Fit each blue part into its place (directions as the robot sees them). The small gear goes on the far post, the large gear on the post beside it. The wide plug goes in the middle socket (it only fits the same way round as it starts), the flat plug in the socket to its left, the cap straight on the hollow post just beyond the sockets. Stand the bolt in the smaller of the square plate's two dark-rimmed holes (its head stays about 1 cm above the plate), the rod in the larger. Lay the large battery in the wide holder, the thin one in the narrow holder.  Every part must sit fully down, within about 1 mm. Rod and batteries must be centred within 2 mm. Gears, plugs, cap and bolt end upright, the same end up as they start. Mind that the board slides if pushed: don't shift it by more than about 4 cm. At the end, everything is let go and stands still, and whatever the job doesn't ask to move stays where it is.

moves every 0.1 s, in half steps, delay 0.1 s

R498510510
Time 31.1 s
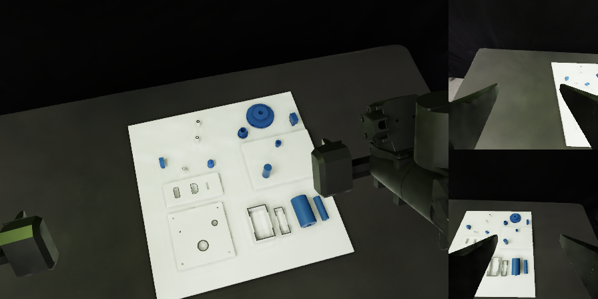C564 R546623317481565574597500525087 L425622284479565573596500527085

R496520522498500499500
R491544548492498497487
R488562568489498496487
R485578584484498496484
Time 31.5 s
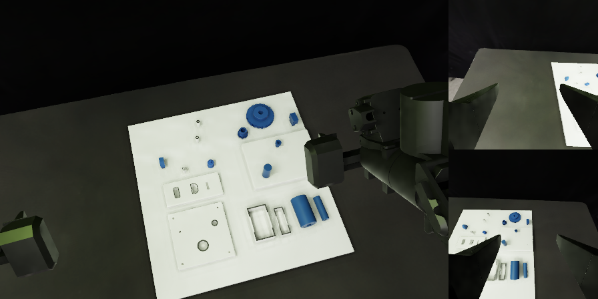C564 R545629323481568571597500526073 L425623284479565573596500527085

R485580588482498496493
R485584590481498493482
R485586590479496493493
R483590588479496494482
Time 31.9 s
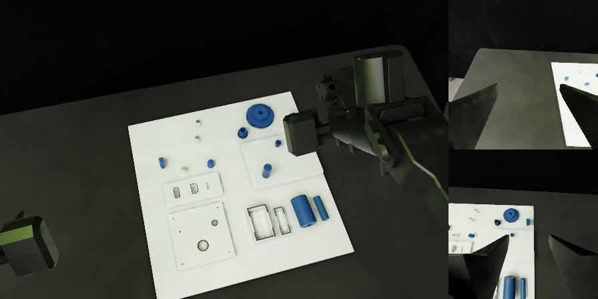C564 R542647340482577561596500528049 L425623284479565573596500527085

R487590584479496494494
R489586572483498494481
R490584564487498495494
R493572544491498497494
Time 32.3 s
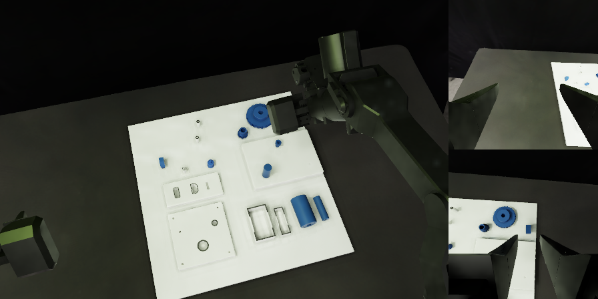C564 R539668357484586548595500530019 L425623284480565573596500527085

R497556531494500498506
R498536516
R497526508
R499510504
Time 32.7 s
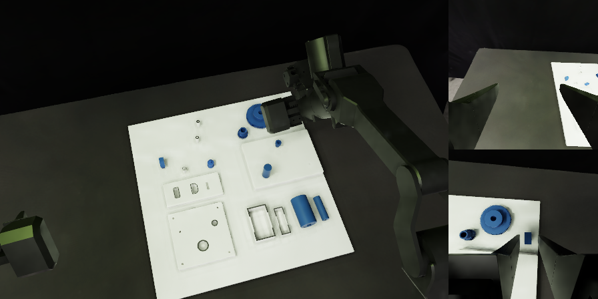C564 R538677361485588546595500531025 L425623284480565573596500527085

hold
hold
R501496503
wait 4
R502514501
R500528500498500499500
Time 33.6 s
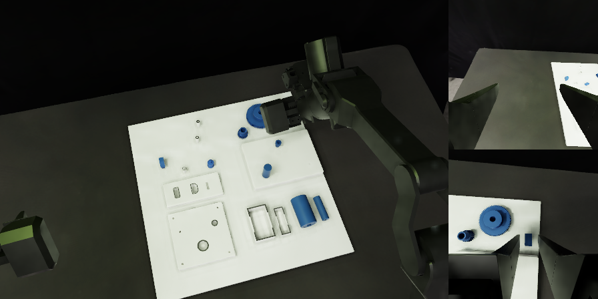C564 R538677361485588546595500531025 L425623284480565573596500527085

R502534501
R500534500
R500524500
R500516500
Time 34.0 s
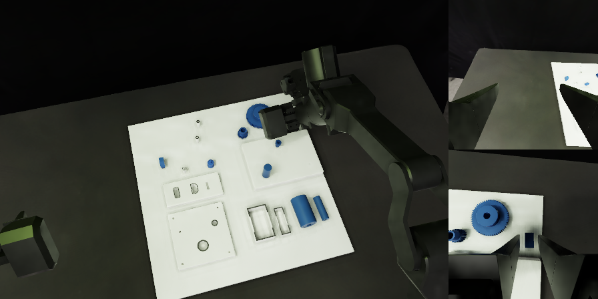C564 R538684361485588545595500531025 L425623284480565573596500527085

R500506500499500502475
R500502500499500502475
R500500500500500500490
R500500500500500500492
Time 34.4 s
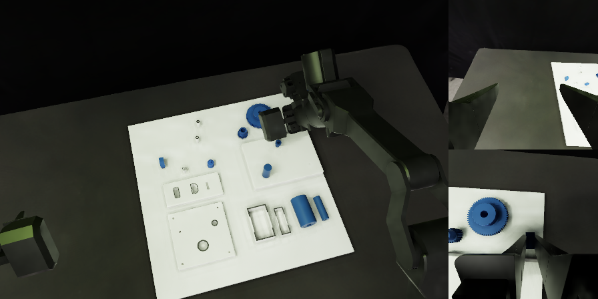C564 R538685361485588545595501531009 L425623284480565573596500527085

R502498501500500500491
R500500500500500500492
R498486499
R493472495
R470464478499502497492
R445466459
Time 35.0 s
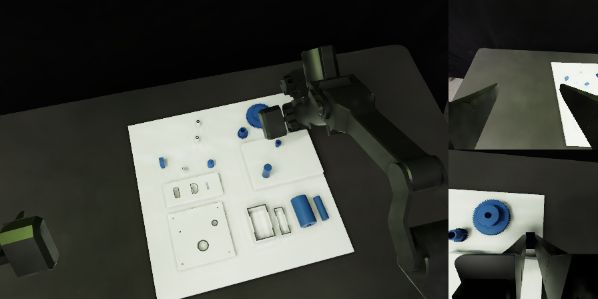C564 R537682360485588545595501530009 L425623284480565573596500527085

R419482437498502495492
R402496424498504495492
R395504420498504495492
R395502420496506494492
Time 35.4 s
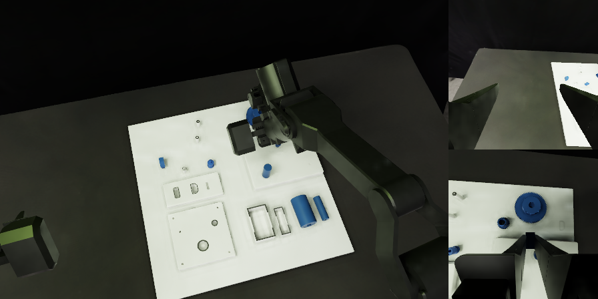C564 R520678347489589544596497529009 L425623284480565573596500527085

R397500420496506492492
R396498422498506493492
R401500426498504495492
R409500433498504495492
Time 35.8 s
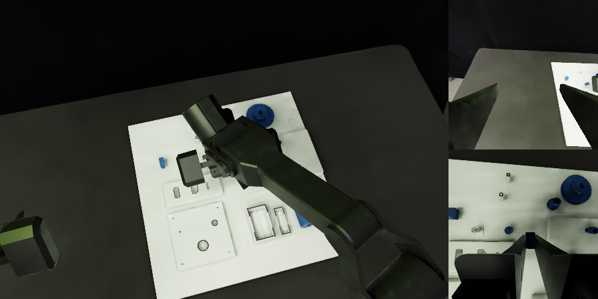C564 R499678332495590543596493526009 L425623284480565573596500527085

R430506447
R443512456
R468516476
R486516491
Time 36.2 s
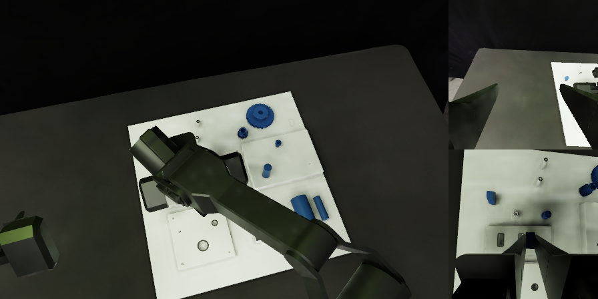C564 R485680321498591542596491525009 L425623284480565573596500527085

R498510499
R500504500
hold
hold
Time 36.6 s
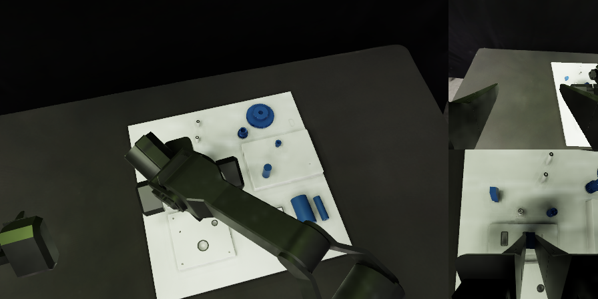C564 R484681321498591542597491524009 L425623284480565573596500527085

hold
R501504498
R501510498
R499510496
R499506497
R498504499
R497504501
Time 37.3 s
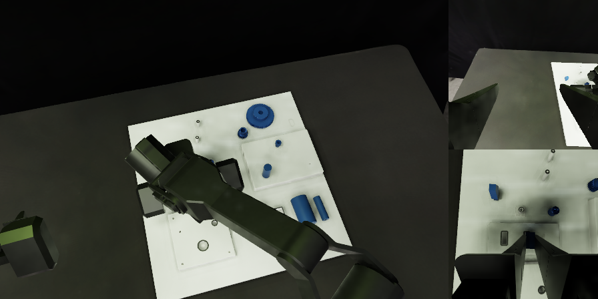C564 R484683320498591542596490525009 L425623284480565573596500527085

R495502502501502503492
R495502502502502507492
R500504500504500512492
R503504497503498514492
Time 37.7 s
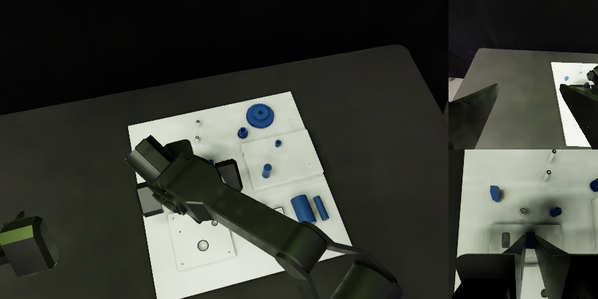C564 R484683321496590544597493524009 L425623284480565573596500527085

R503506499504500512492
R502508501503500510492
R503510499
R502510501
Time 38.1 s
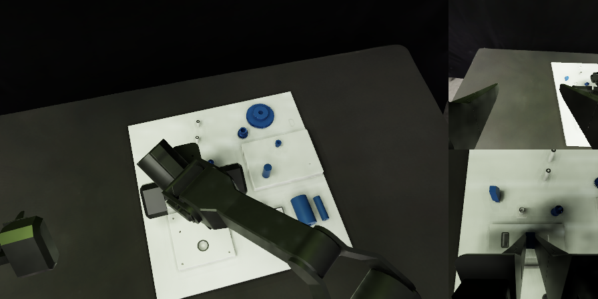C564 R484685321489588546597500524009 L425623284480565573596500527085

R500506500
hold
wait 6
R501500498500500500514
R501500498500500500510
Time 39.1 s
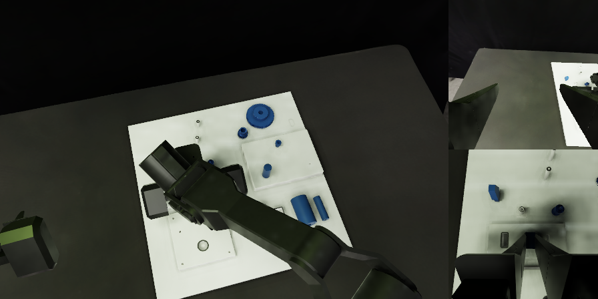C564 R484685321488588546597500524009 L425623284480565573596500527085

R502502501500500500509
hold
hold
hold
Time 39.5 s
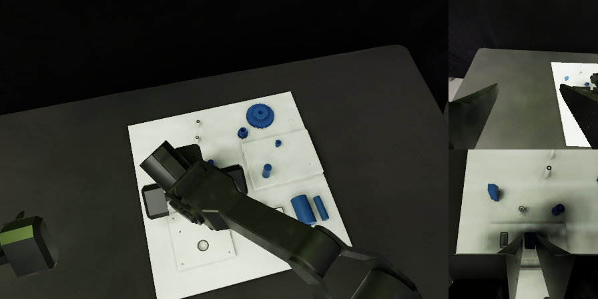C564 R484686321488588546597501524017 L425623284480565573596500527085

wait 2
R498486499
R498472499
R497462501
R497456503
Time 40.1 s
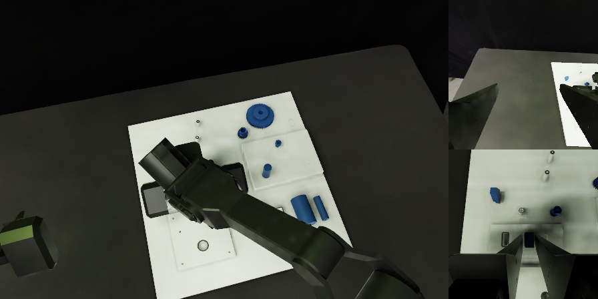C564 R484682321488588546597501524017 L425623284480565573596500527085

R475466521502502501505
R457476538502502501505
R443488552504502501500
R436494554504502501500
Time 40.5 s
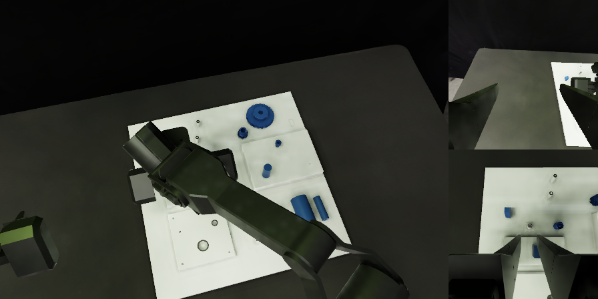C564 R478677326488588547597501524022 L425623284480565573596500527085

R444502548
R455508537502502501500
R477514522
R490516509
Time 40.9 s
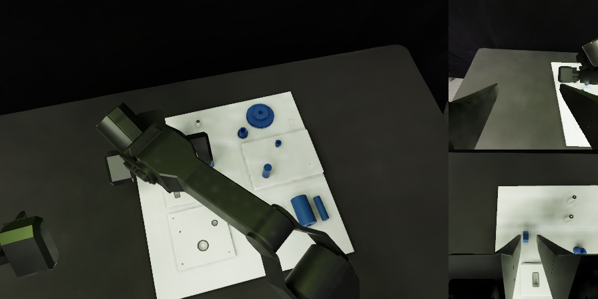C564 R468678334488587548597501523022 L425623284480565573596500527085

R497510501
R500504500
hold
hold
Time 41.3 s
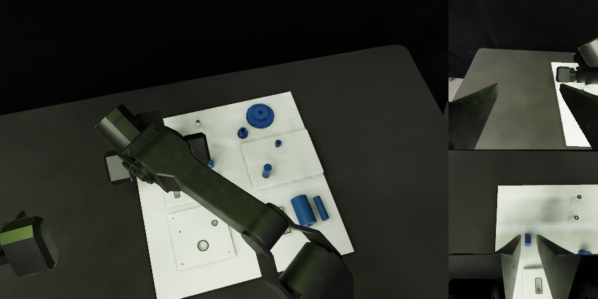C564 R467680335489587548597500522022 L425623284480565573596500527085

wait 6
R498510499
R497518501
R496522501
R497522501
R501518503
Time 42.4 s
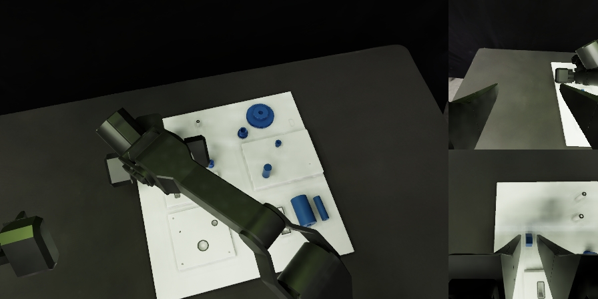C564 R467683335489587548597500522022 L425623284480565573596500527085

R501510503
R500504500502500501478
R499500502502500501478
R499500502500500500492
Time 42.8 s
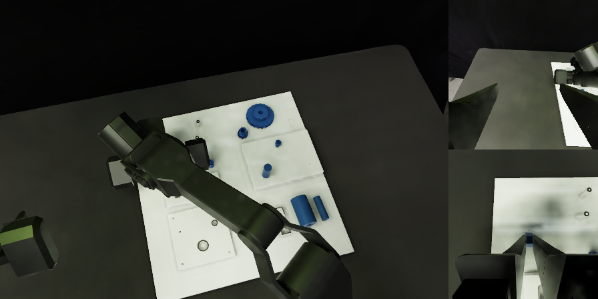C564 R467685335489587549597500522007 L425623284480565573596500527085

R499498502499500502494
R500498500499502502494
R498500499500500500494
R502486501
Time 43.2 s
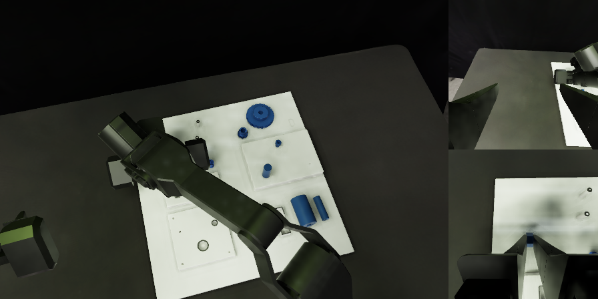C564 R467685335488587549598501522006 L425623284480565573596500527085

R503476499
R510472478498500493494
R518466462498500489494
R528482440497498484494
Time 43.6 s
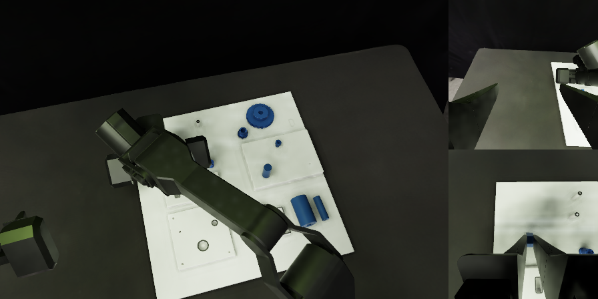C564 R469679332492587548597497522006 L425623284480565573596500527085

R536496430498498482494
R531510437497498486494
R524516451497500490494
R513518475
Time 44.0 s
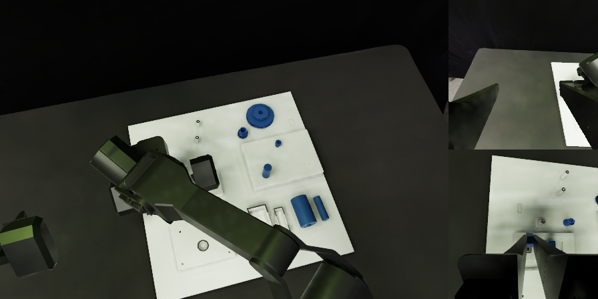C564 R474679320499588547596488524006 L425623284480565573596500527085

R506518489
R499508497
R499504497
hold
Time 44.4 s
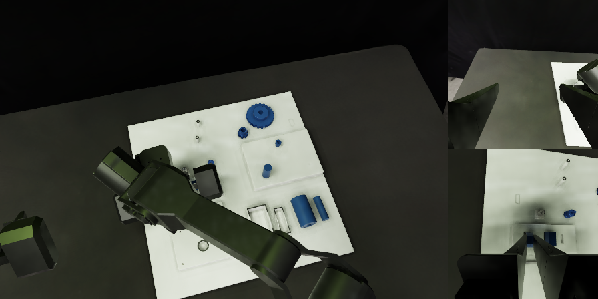C564 R475681318500589546596487524006 L425623284480565573596500527085

hold
R501506498
R503508499
R501510498
R500508500
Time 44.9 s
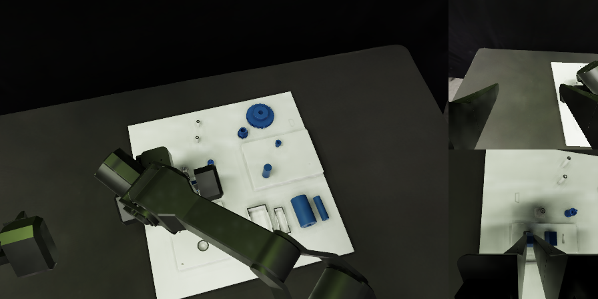C564 R475682318500589546596487524006 L425623284480565573596500527085

R497504501
R496504501
R496504501501500504494
R495502502501500509494
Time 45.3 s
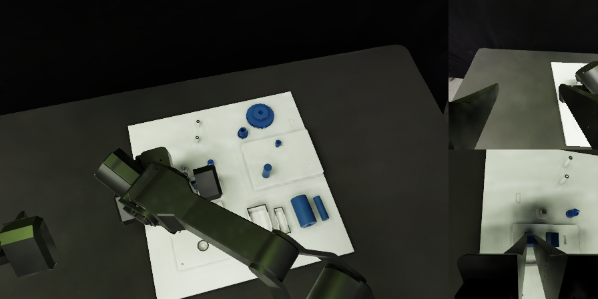C564 R475683318500588547596488524006 L425623284480565573596500527085

R500504500503500514494
R503504499504500518494
R504508499503500516494
R503510499502498513494
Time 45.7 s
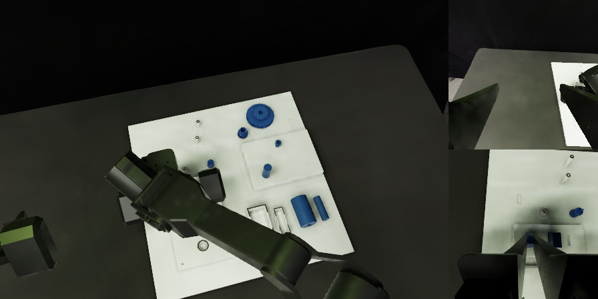C564 R475684318491587549597497524006 L425623284480565573596500527085

R503512499
R502510501
R501506498
R499504497
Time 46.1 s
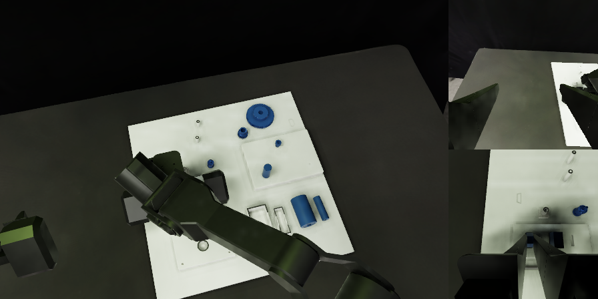C564 R475685318487586549597501524006 L425623284480565573596500527085

hold
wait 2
R500502500500500500514
R500502500500500500510
R501502498498500499509
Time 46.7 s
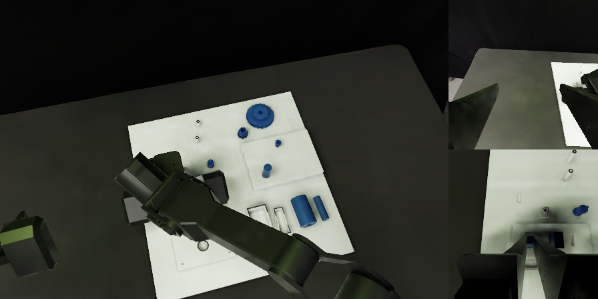C564 R475685318487586549597501524021 L425623284480565573596500527085

R500500500500502500495
hold
hold
hold
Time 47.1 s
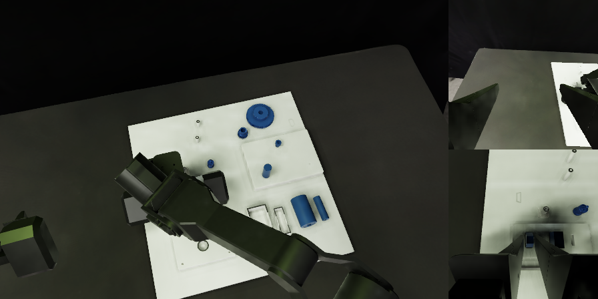C564 R475685318487586549597501524014 L425623284480565573596500527085

hold
R500486500
R502472501
R504462506500498500500
R508460507500496500500
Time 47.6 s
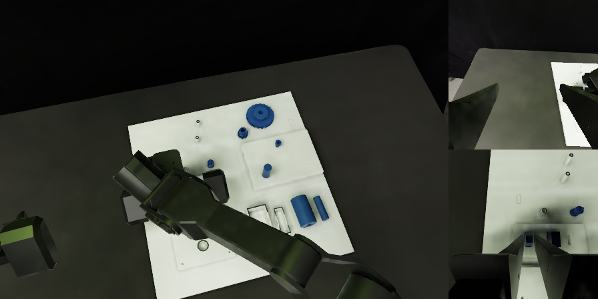C564 R476682318488586549597501524014 L425623284480565573596500527085

R528472527499480497511
R547482547499466497511
R560494558499456497500
R560500558499452497500
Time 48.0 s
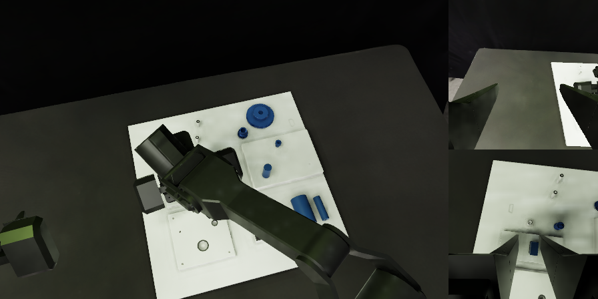C564 R484677326479587544591501542026 L425623284480565573596500527085

R550506550499460497500
R543510541499468497500
R523514523501484498500
R509514512500492500500
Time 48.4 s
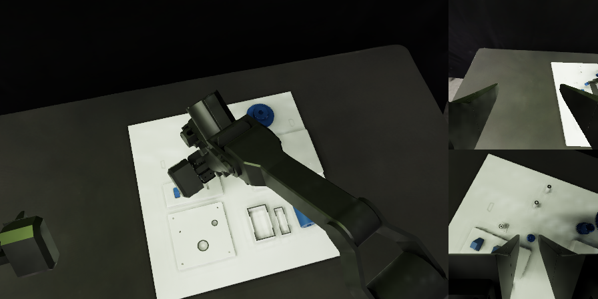C564 R492679334471588537580501561026 L425623284480565573596500527085

R499508502
R502504501
hold
hold
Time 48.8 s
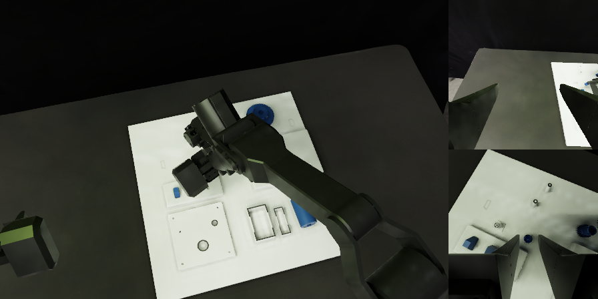C564 R493681334470588536578501562026 L425623284480565573596500527085

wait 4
R497510501
R496520499
R496528499
R500530500
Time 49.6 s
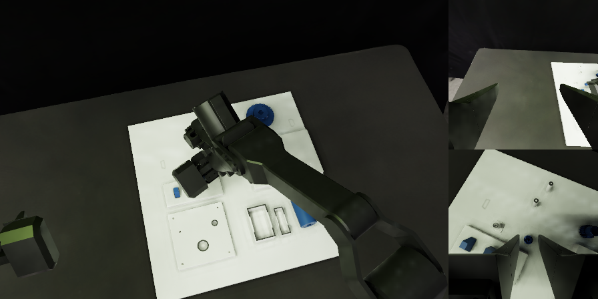C564 R492683334470588536578501563026 L425623284480565573596500527085

R500522500
R500514500
R500506500500502500474
R500504500500500500474
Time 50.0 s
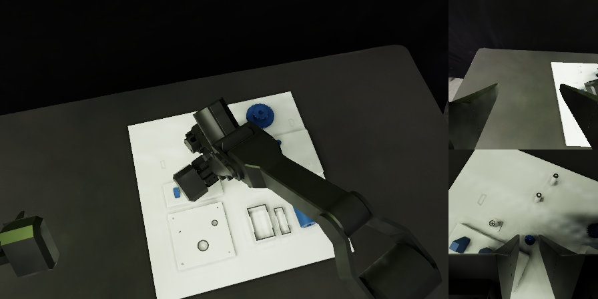C564 R492687334470588536578501563011 L425623284480565573596500527085

R499500502500500500489
R497500501500500500491
R499500502500502500491
R502500501500500500491
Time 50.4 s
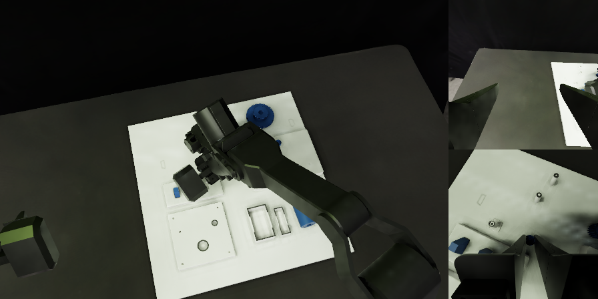C564 R492687334470588536578501562009 L425623284480565573596500527085

R499484497
R498466499
R475456493
R454454486
R437476480
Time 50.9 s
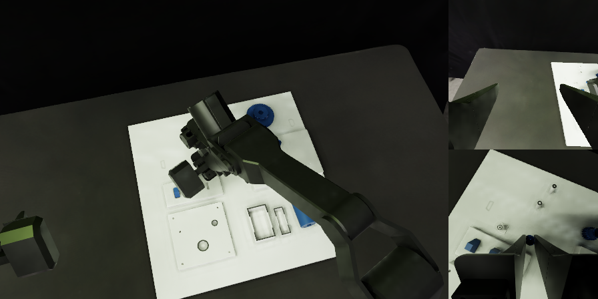C564 R489680334470588536578501563009 L425623284480565573596500527085

R435498481
R457514489
R481518495
R499514502
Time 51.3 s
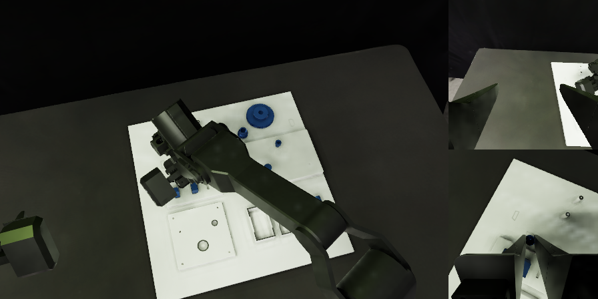C564 R478681330470588536578501563009 L425623284480565573596500527085

R501504503
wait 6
R500506500
R498508499
R500508500
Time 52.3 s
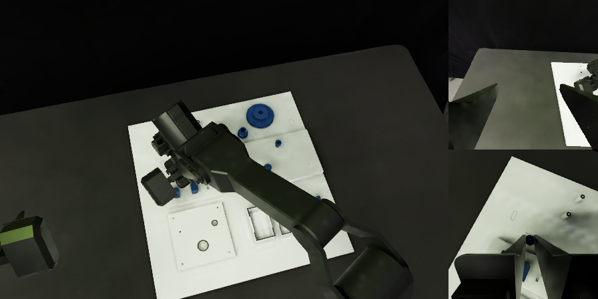C564 R479682331470588536578501563009 L425623284480565573596500527085

R500506500
R500508500
R500512500
R500508500
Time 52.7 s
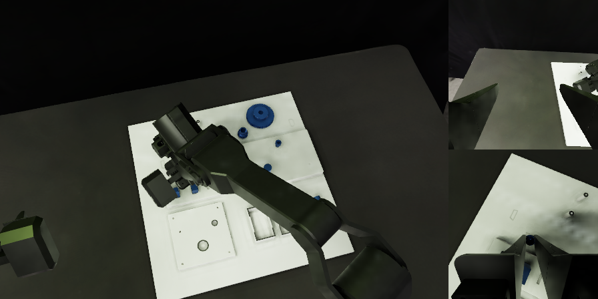C564 R479684330470588536578501563009 L425623284480565573596500527085

hold
hold
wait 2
R500500500500500500514
R500500500500500500511
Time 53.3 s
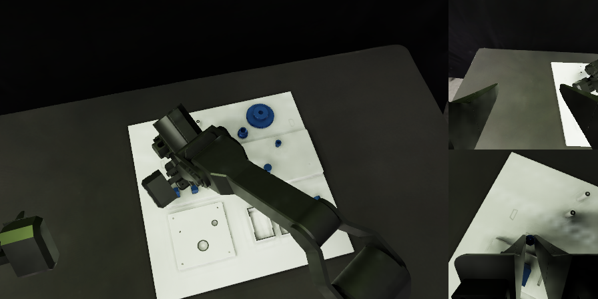C564 R479684330470588536578501563009 L425623284480565573596500527085

R500498500500500500510
hold
hold
hold
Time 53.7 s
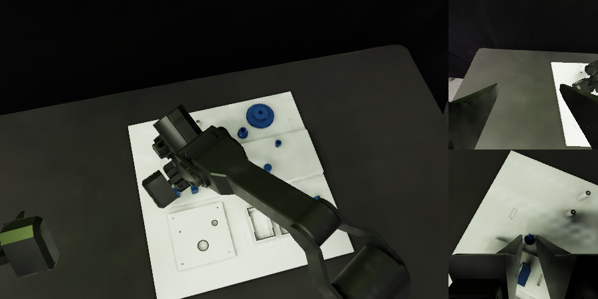C564 R479684330470588536578501563018 L425623284480565573596500527085

hold
R498484499
R500468500
R502460501
R503460503
R526478518502502501510
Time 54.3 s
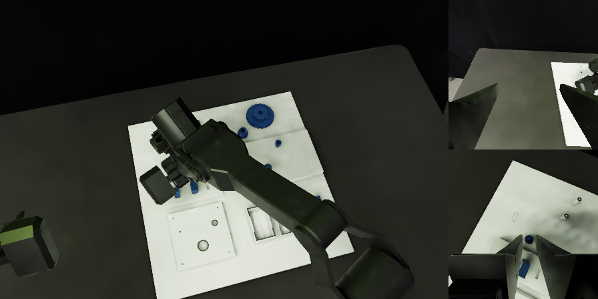C564 R479678331470588536578501563018 L425623284480565573596500527085

R549492535504506501510
R582502557504512501500
R598500569505516504500
R601500573505518504500
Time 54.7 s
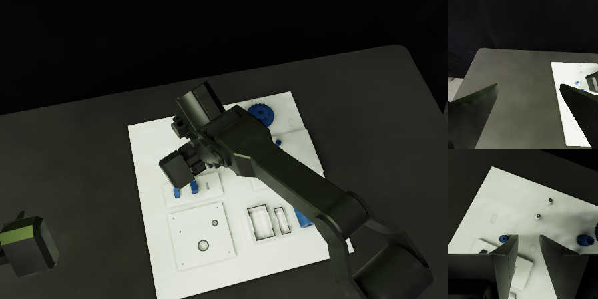C564 R490676339471587540581500558029 L425623284480565573596500527085

R595502568505516504500
R572510554506512502500
R556522539504508501500
R531526520
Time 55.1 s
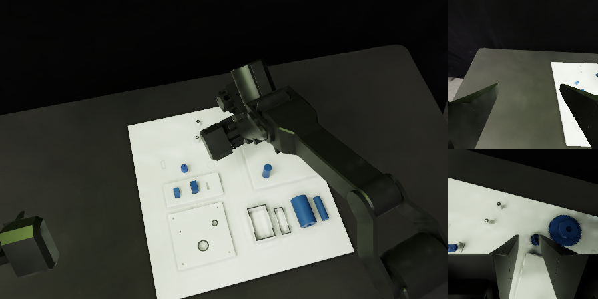C564 R507677351474585546587500549028 L425623284480565573596500527085

R512522509
R500516500
R498508499
hold
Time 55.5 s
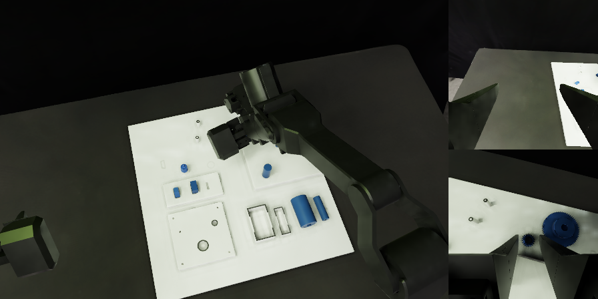C564 R510681353474585546587500548028 L425623284480565573596500527085

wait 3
R500510500
R499520502
R499522502
R500516500
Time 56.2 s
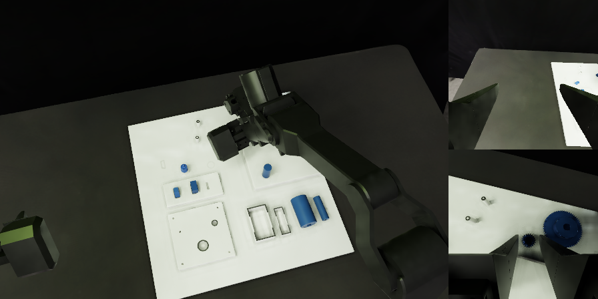C564 R510683353474585546587500548028 L425623284480565573596500527085

R500506500500500500471
R500504500500500500471
R500500500500500500486
R500500500500500500489
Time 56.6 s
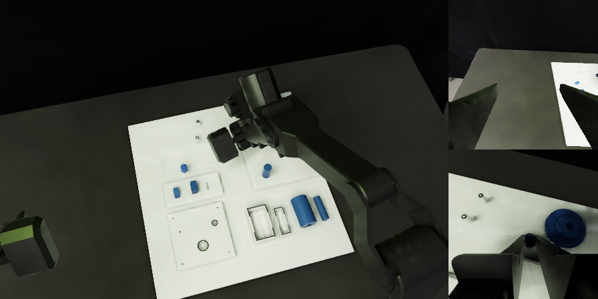C564 R510685353474585546587501548012 L425623284480565573596500527085

R500500500500500500489
R500500500500500500489
R498486499
R496470501
R476456502
R454450503
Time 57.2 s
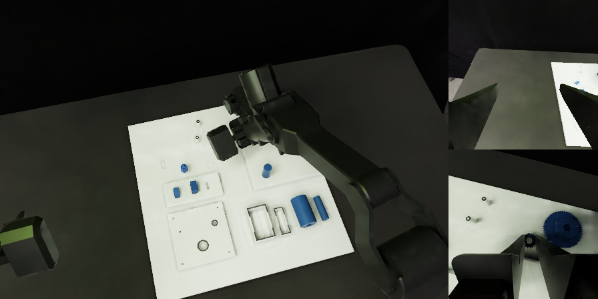C564 R509681353474585546587501549012 L425623284480565573596500527085

R427466503
R411484506
R419500507
R434508506
